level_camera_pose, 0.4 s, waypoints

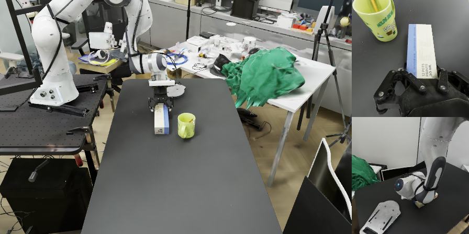R -74 855 1222, 6 77 -64, -100 -1 -9, 73. Camera 876, 0 58 82, 100 0 0
R481714556506577436400499491073

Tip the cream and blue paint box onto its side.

R480705555505579438400499491033
